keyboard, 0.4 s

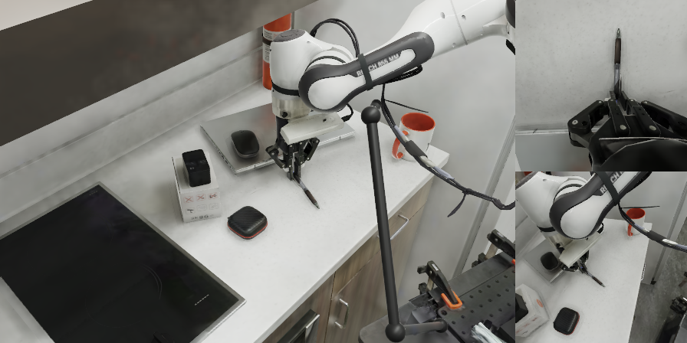R 87 797 925, 7 99 -12, -92 1 -40, 13. Camera 812, 0 65 76, 100 0 0

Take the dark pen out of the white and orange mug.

> x13
